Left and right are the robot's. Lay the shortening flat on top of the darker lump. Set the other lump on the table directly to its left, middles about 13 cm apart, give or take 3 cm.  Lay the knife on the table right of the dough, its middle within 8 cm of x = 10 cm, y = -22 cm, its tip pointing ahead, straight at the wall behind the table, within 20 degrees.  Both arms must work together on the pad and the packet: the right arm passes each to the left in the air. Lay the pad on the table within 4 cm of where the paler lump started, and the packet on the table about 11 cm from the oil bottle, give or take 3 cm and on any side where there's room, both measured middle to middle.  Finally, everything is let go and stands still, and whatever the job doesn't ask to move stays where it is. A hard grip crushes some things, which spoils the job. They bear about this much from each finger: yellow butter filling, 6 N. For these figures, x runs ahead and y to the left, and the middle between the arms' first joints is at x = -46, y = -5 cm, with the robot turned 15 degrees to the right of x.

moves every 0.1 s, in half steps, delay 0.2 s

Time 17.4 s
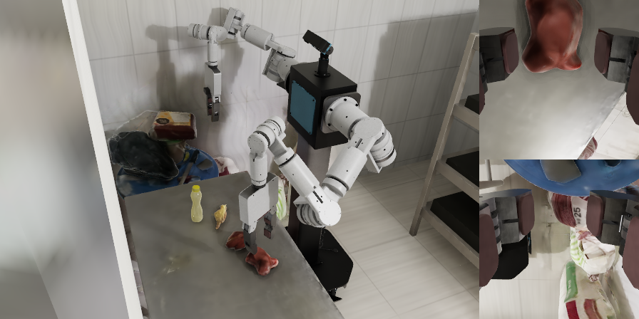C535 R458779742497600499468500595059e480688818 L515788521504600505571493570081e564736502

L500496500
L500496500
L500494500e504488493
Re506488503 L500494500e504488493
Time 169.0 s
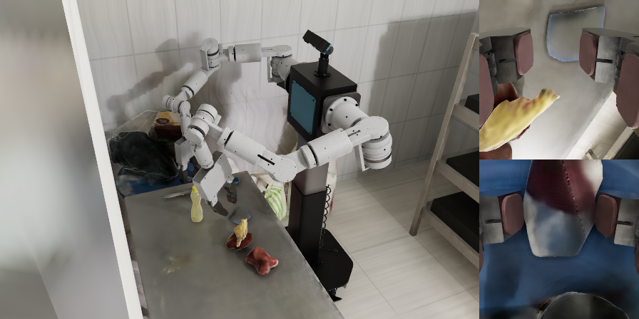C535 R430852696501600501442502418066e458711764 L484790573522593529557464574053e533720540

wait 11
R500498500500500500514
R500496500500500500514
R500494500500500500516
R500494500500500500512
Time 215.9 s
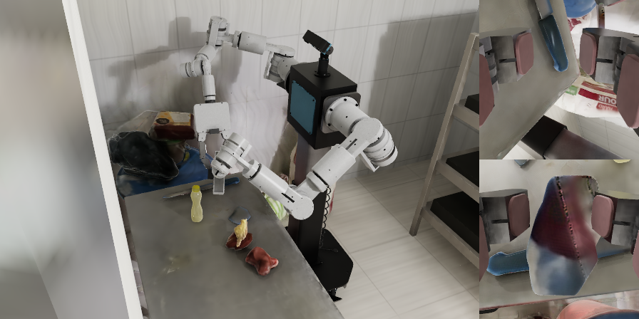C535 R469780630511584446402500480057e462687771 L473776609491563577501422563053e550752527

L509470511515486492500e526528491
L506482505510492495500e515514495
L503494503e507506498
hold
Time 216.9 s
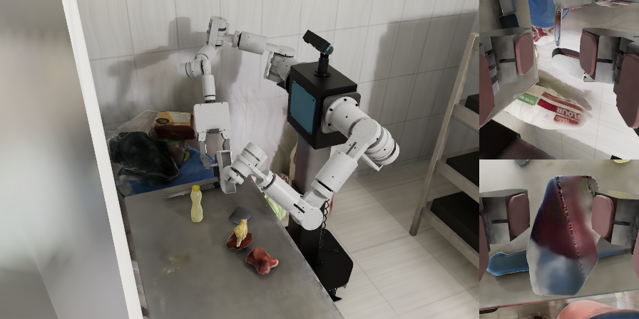C535 R469780630511584446402500480057e462687771 L471773617484553583489415552053e555763530

L484576638e494550578
L498530562e501524535
L504504514
hold
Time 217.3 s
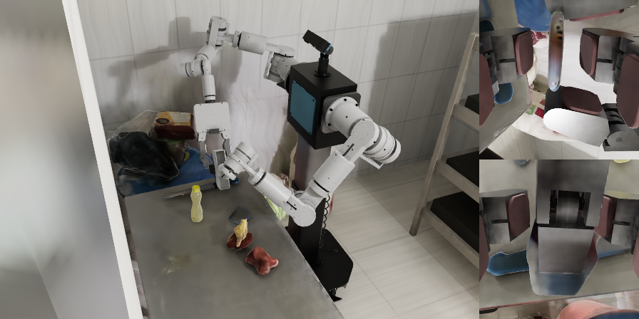C535 R469780630511584446402500480057e462687771 L468785640485553584489415552053e554770540

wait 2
L500500500500502506487
L500502497500504508487
L500504497499502504483
L500502500499500501484
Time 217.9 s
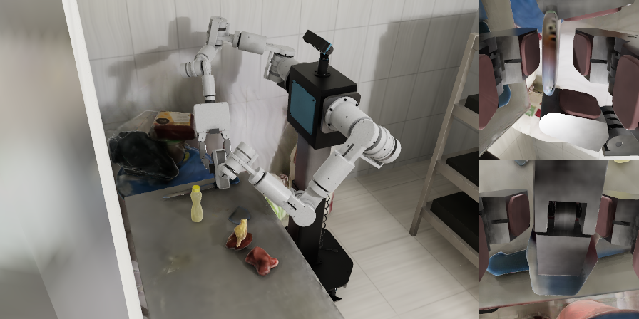C535 R469780630511584446402500480057e462687771 L468785639485553584493415552040e554770540

L501500501500500500494
L500500500500500500495
hold
hold
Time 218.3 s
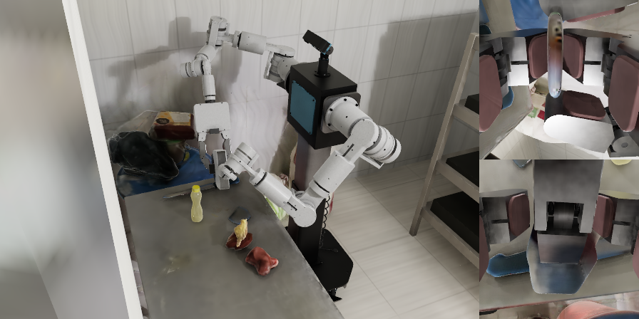C535 R470779629511583445402499480057e462687771 L468785639484552584493415552018e555770540

hold
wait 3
R500498500499500499512
R500498500499500499512
R500500500500500500516
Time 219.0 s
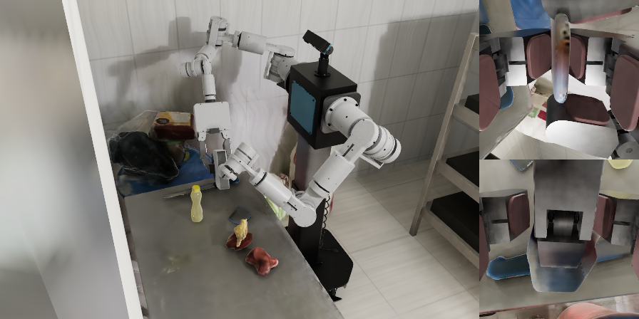C535 R470779629511583445402500480065e462687771 L468785639484552584493415552017e555770540

R499498501500500500516
R499496501500500500518
R500498503500500500514
R500490506500500500510
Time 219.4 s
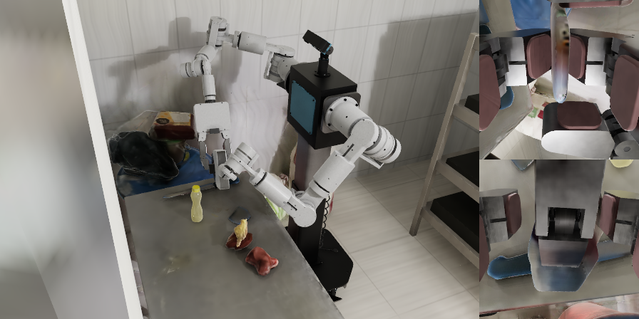C535 R470779629511583445402500480090e462687771 L468785639484552584493415552017e555770540

R499484510500500500506
R494464522
R492450533
R490434542
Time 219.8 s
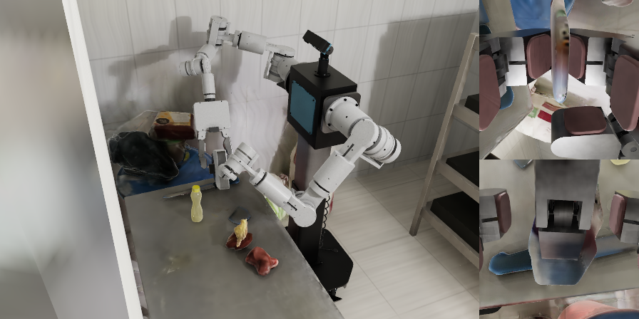C535 R469776632511583446402501481101e463685774 L468785639484552584493415552017e555770540

R489424549
R490454526
R495488503
hold
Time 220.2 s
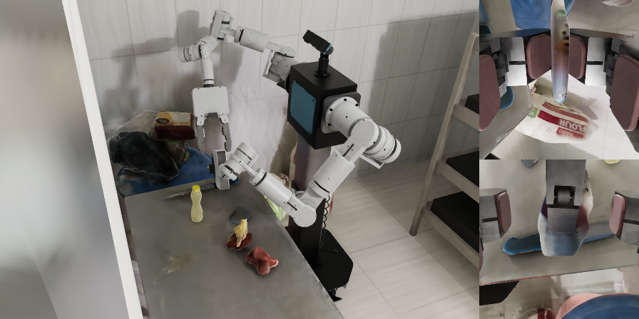C535 R467763640510583445402500482101e465681780 L468785639484552584493415552017e555770540

hold
hold
L501506493494500497500e493490496
L500520467480496490500e478470488
L494532435465488485500e468448479
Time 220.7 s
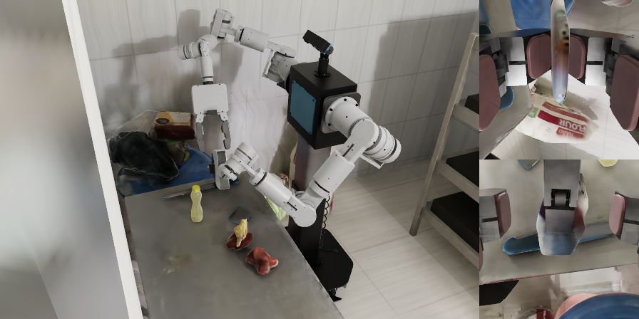C535 R467763640511583445402500481101e466681781 L468786639484554583493416553017e553768539

L486530407455480484500e465436474
L481520392454474486500e466430475
L477506399461476492500e473438479
L485500433476484497500e485460487
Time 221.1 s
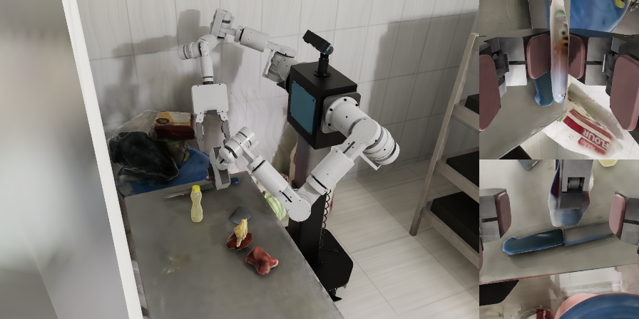C535 R467763640511583445402500481101e466681781 L465793620483578560473438574017e548759536

L494498473490494499500e494484495
L498498496
hold
hold
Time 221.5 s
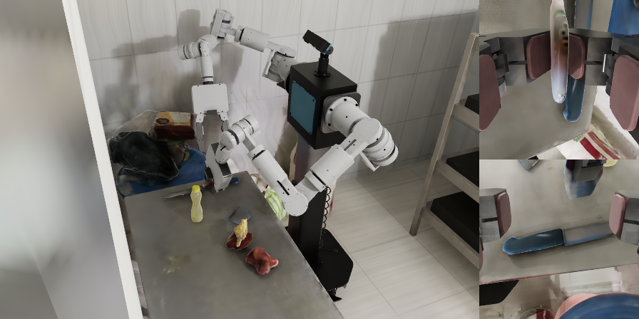C535 R467763640511583445402500481101e466681781 L463793612480585549467447578017e545753534

hold
L500522500e508514500
L500566500e524540500
L503576500e527546500
L504540501e514524499
L501508501
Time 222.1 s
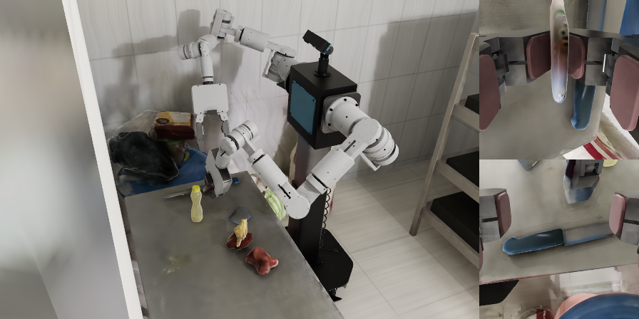C535 R467763640511583445402500481101e466681781 L464804611481585549466447578017e547756534

hold
hold
hold
L500500500500500500509
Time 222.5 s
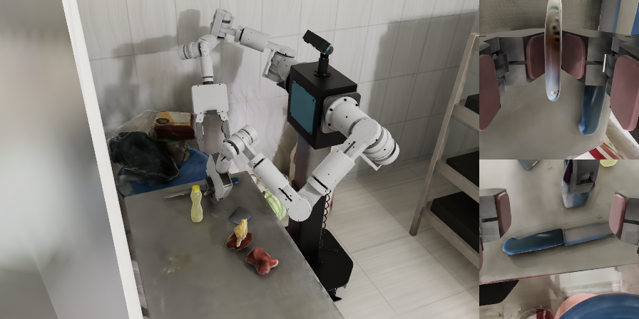C535 R467763640511583445402500481101e466681781 L464804612481585549466447578017e549758534

L500498500500500500509
L501498499500500500514
L503500497500500500514
L506502487500500500518
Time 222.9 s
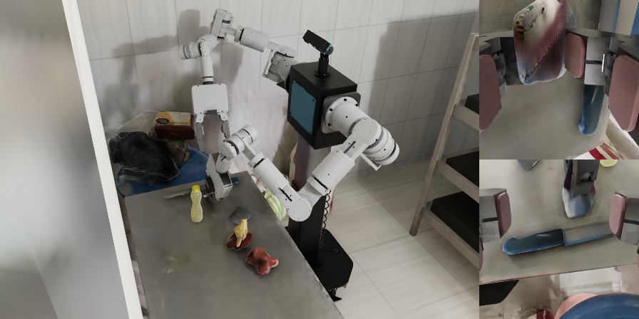C535 R467763640511583445402500481101e466681781 L464804611480585549466447578036e549758533

L509502478500500500518
L510502474
L510502474
L510502474499500499500
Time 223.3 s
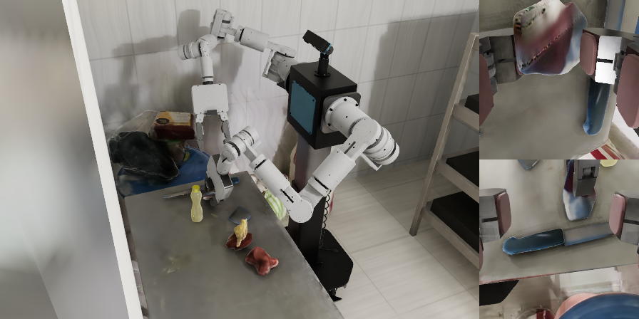C535 R467763640511583445402500481101e466681781 L465804608480585549466447578053e550759531

L510502477
L510500477497500500500
L511502475496500499500
L510502474496500499500
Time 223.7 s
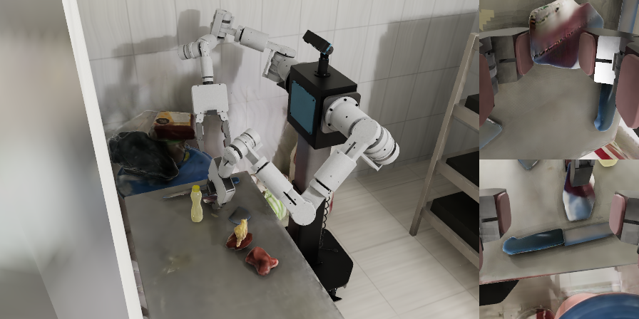C535 R467763640511583445402500481101e466681781 L467805602480586548466448579053e552759529

L510502474496500499500
L507500480
L509496481497500497500
L510492477
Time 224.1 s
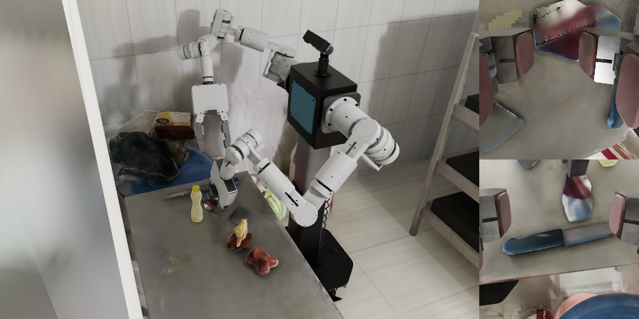C535 R467763640511583445402500481101e466681781 L469806597481587545466451580053e553758526

L509490475496500499500
L510492474
L509494478497498500500
L510474477493498496500
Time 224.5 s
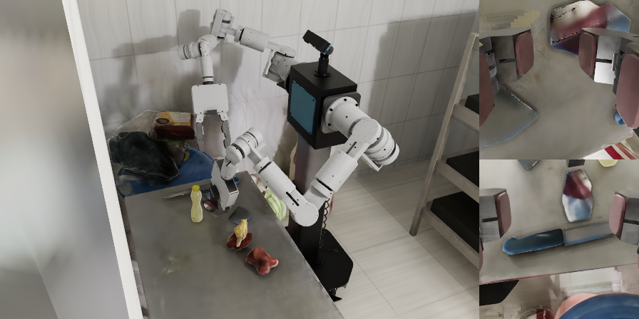C535 R467763640511583445402500481101e466681781 L471804592483589543465453581053e552755524

L511452475488500495500
L505426480487500496500
L502410489488500495500
L498442493493500499500
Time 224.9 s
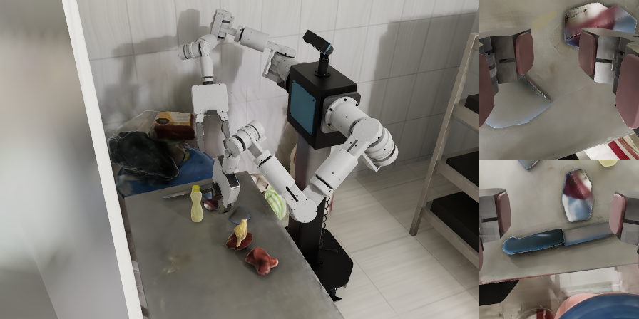C535 R467763640511583445402500481101e466681781 L474795587485592536463461584052e549748523

L497482500
hold
hold
hold
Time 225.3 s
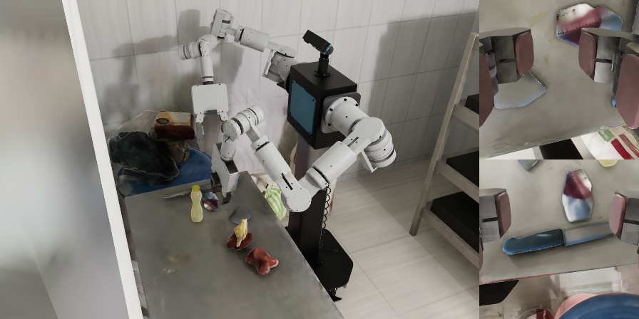C535 R467763640511583445402500481101e466681781 L473787587486593534464463586052e545740525

hold
hold
hold
hold
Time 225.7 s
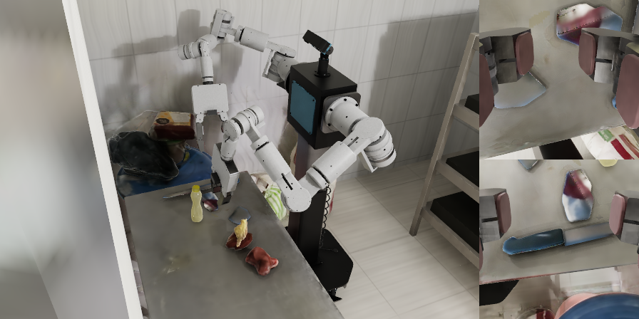C535 R467763640511583445402500481101e466681781 L473787587486593534464463586052e545740525

hold
hold
hold
hold
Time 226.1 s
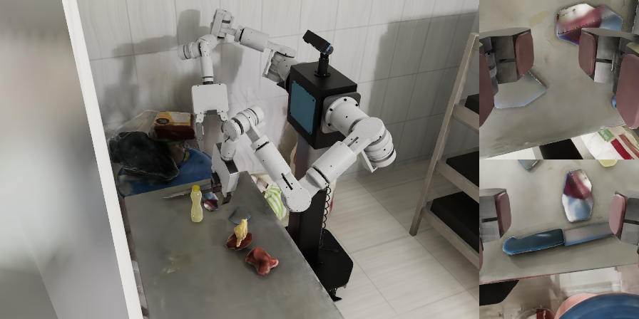C535 R467763640511583445402500481101e466681781 L473787587486593534464463586052e545740525

hold
hold
hold
hold
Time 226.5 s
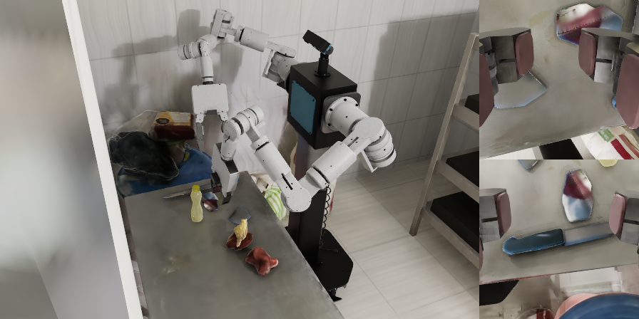C535 R467763640511583445402500481101e466681781 L473787587486593534464463586052e545740525

done
